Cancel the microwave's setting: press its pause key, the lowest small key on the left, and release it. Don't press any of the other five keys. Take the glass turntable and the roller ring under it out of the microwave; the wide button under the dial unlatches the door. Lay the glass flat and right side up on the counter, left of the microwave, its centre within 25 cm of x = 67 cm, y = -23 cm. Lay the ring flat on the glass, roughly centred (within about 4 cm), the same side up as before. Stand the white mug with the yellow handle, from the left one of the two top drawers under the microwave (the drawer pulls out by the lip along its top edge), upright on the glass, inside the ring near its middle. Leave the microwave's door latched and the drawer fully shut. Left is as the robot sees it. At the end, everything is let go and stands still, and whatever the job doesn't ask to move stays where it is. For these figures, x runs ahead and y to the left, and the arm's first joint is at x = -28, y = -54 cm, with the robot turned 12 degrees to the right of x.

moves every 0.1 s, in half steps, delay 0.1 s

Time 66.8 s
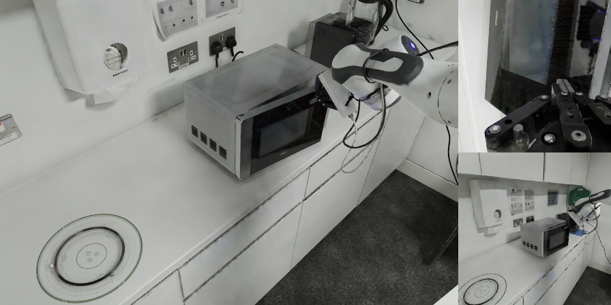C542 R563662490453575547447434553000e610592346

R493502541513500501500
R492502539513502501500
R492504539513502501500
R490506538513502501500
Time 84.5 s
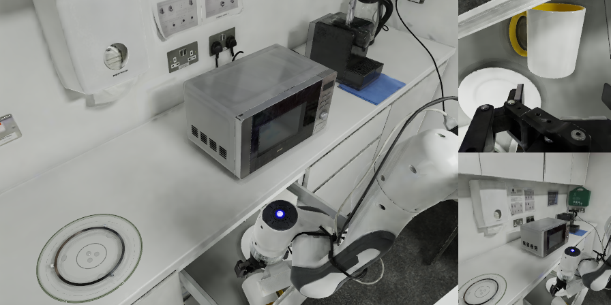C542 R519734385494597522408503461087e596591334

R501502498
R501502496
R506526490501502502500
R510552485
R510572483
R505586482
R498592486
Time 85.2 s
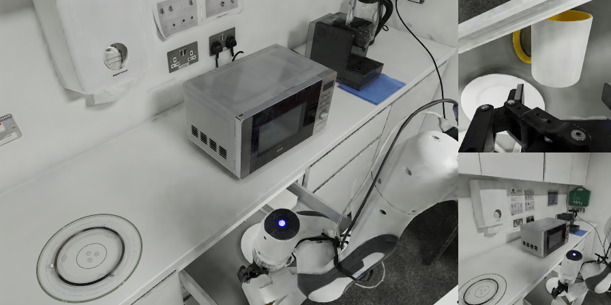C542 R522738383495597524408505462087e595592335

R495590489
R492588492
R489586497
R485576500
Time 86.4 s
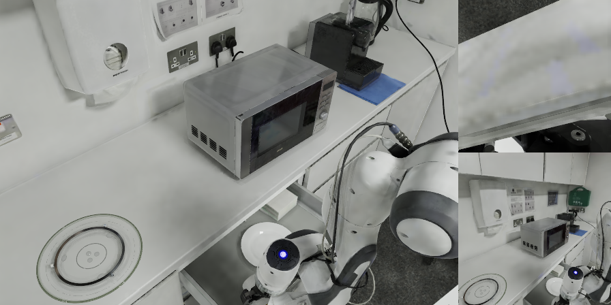C542 R524760379495597523407504463087e579603341

R488514503
R490514503
R494512502
R496508501
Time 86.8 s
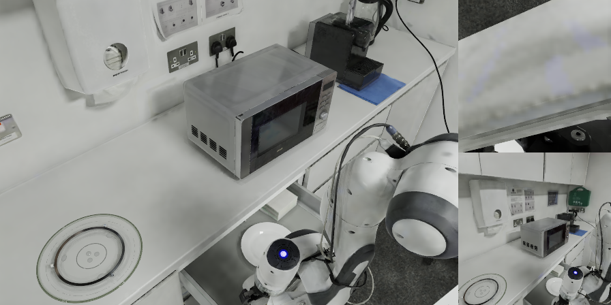C542 R523761380493597523407503462087e578604342

hold
hold
hold
R502496499
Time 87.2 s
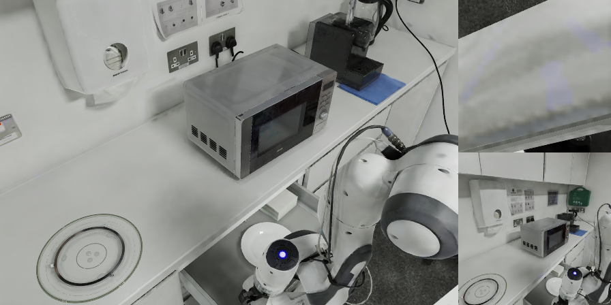C542 R522762380493597523408502462087e577605342

R502496499
R502496499
R502496499
R502496499
R502496499
R502496499
R502496499
R502496499
R502496499
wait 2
R504498499
R504500499
R504500499499502498460
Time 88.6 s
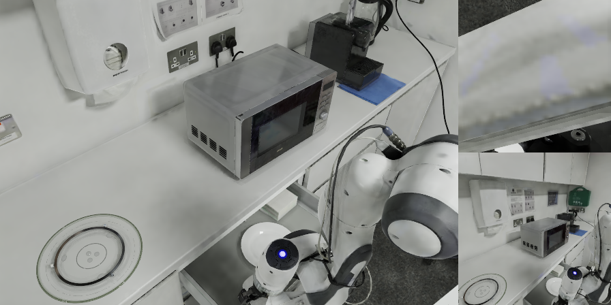C542 R522761380493597523408502462087e577605342

R504500499499502498460
R504500499500502500460
R502500499500502500460
R502500499500502500460
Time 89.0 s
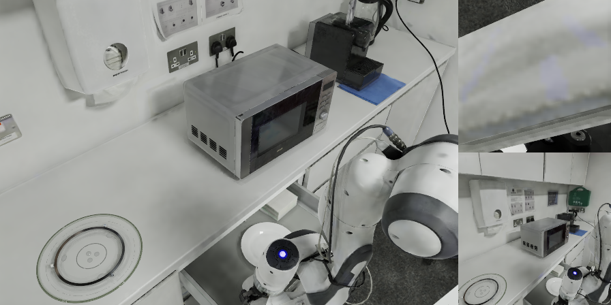C542 R522761380493597523407502462081e577605342

R502500499500500500460
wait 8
R499476502
R495454504
R491424506501502502490
R488402509501504504490
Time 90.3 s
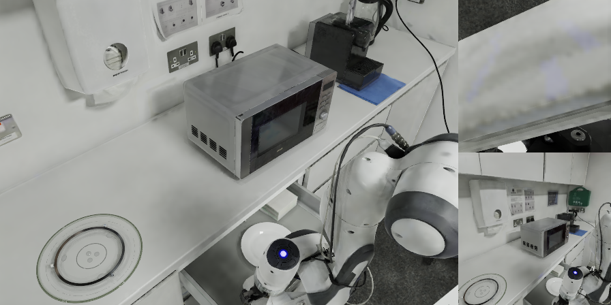C542 R522760380493597523407502463081e579603342

R486374516502512514490
R485356521502518522490
R481344515502522529490
R479340508501526533490
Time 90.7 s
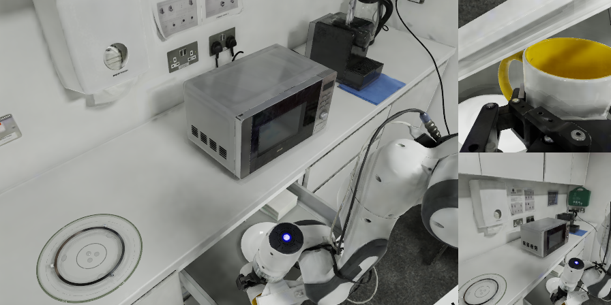C542 R519745382488596524404495471081e589596338

R466338490498530540490
R454338477496532545490
R445338467495534549490
R443338464495534551490
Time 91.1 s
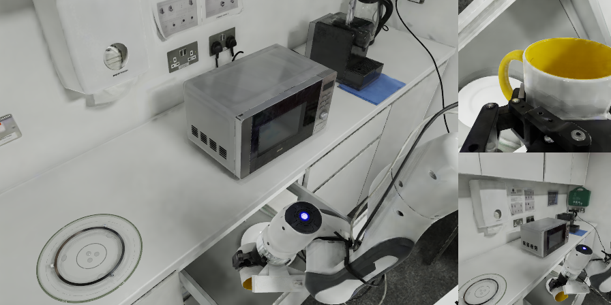C542 R513723381474593525404476489081e602588327

R439344467493536552490
R435350468491536550490
R428366470483536546490
R418378473477536544490
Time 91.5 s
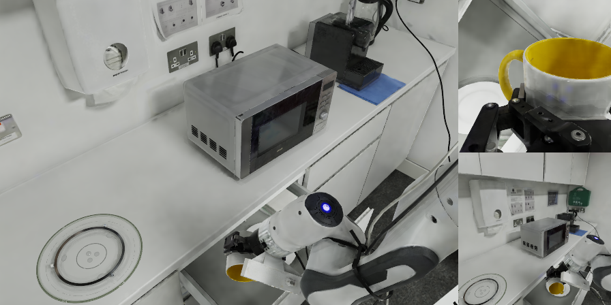C542 R505702376458586527412454509081e612584316

R407398480467536538490
R395412487458536536490
R384430494448532531490
R375444497443528526490
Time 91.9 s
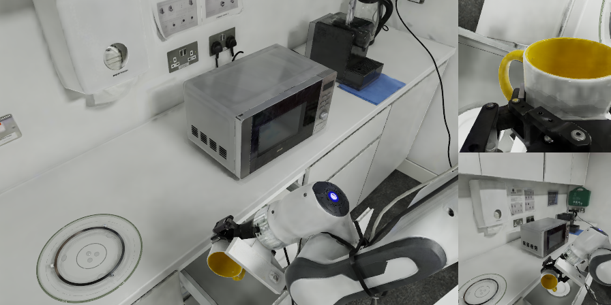C542 R495689371447582522426442535081e616583313

R366456501442524524490
R357462506440524523490
R353468507440524523490
R351468507440524524490
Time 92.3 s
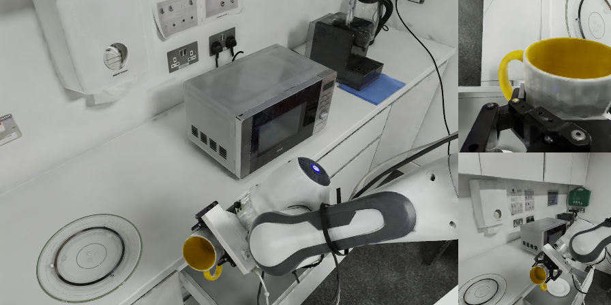C542 R482683369440580505440450563081e610584316

R349470508441524526490
R349470508441524526490
R345478515446522529490
R340486523448522531490
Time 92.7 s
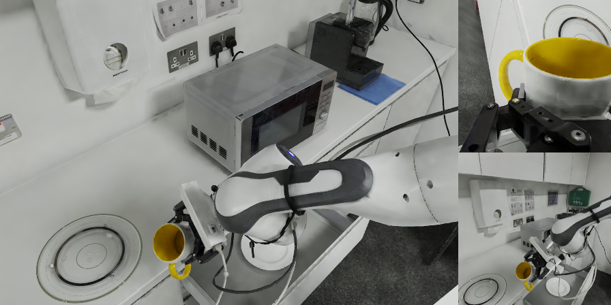C542 R465679367431572491455467583081e600587320

R333498533453522533490
R328510538459520534490
R319522545465520539490
R313532553469520539490
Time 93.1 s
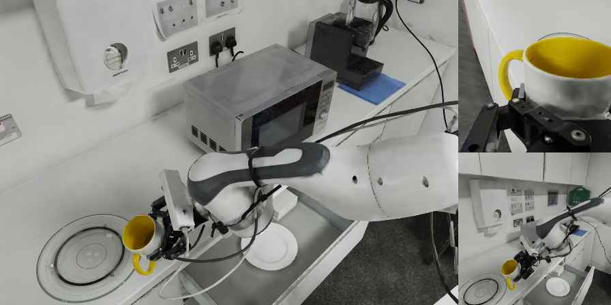C542 R447679370421559484469483594081e587594325

R309540558472520543490
R308544563474520542490
R311546566477522544490
R313546567477522544490
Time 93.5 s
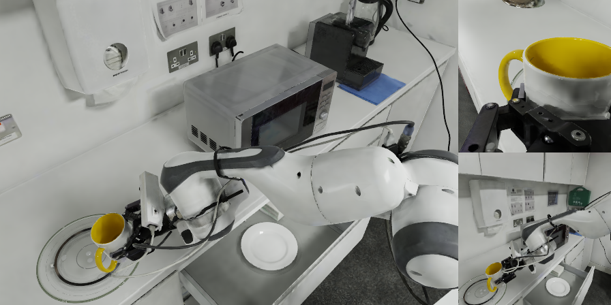C542 R425684375411542485480492598081e571607332

R348550558481518536490
R381556551485514529490
R422562540491510521490
R449562533494508516490
